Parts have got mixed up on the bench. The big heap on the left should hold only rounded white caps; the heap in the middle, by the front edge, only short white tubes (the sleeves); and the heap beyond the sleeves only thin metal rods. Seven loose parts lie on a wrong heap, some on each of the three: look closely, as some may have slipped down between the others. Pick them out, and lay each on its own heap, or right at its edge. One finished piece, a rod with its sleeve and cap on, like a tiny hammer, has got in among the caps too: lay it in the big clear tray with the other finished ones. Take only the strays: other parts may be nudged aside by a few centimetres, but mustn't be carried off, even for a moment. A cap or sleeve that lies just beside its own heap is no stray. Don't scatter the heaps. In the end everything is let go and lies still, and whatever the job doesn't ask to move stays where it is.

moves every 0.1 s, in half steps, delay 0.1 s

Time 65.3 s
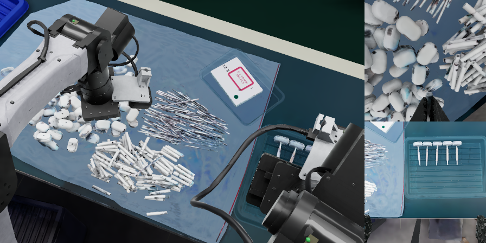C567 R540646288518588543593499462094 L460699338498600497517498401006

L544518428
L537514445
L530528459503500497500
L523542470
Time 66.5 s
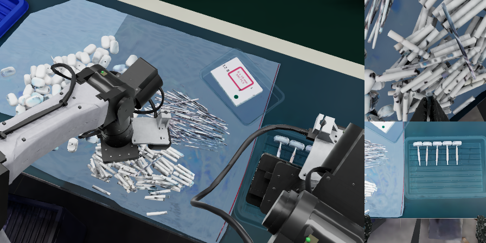C567 R540646288518588543593499462094 L468707322498600498515498401006

L506534500
L506530500
L506528498
L505526496
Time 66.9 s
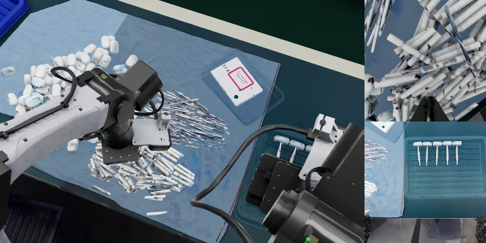C567 R540646288518588543593499462094 L468709322499600499515499401006

L503524497
L502524495
L502524495
L502520495
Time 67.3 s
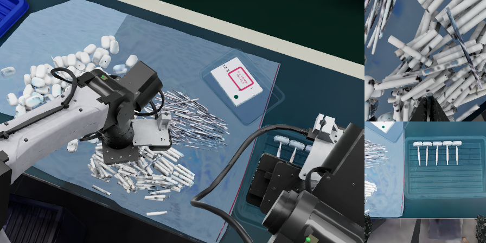C567 R540646288518588543593499462094 L468710322499600500515500401006

L503516497
L502512499
L499510498
L499508498
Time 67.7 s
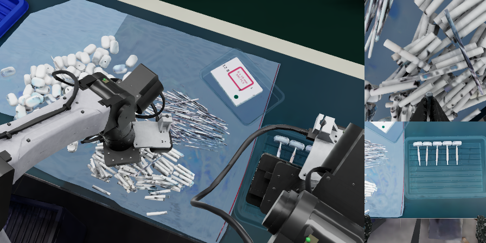C567 R540646288518588543593499462094 L469711322499600500515500401006

L499504498
hold
hold
hold
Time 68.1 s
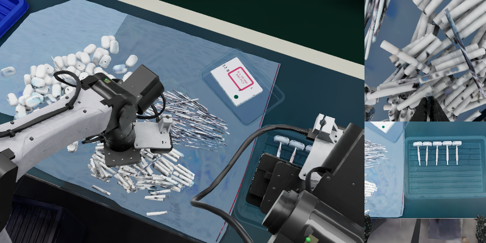C567 R540646288518588543593499462094 L469712322499600499515499401006

L499500498498500501514
L499500498498500501507
hold
hold
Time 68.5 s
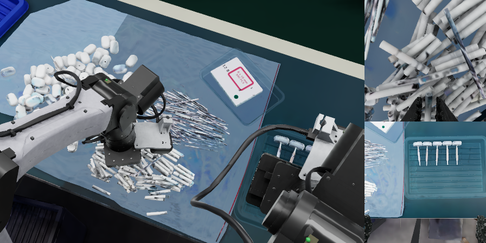C567 R540646288518588543593499462094 L469712322499600499515499401013

hold
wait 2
L498476501
L500456500
L504440500500488500500
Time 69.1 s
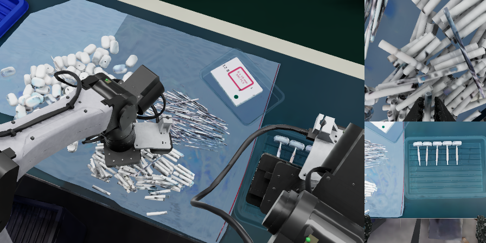C567 R540646288518588543593499462094 L469712322498600498515499401013

L508432499502476499500
L519438489500464500500
L528444483500456500500
L538458482500452500500
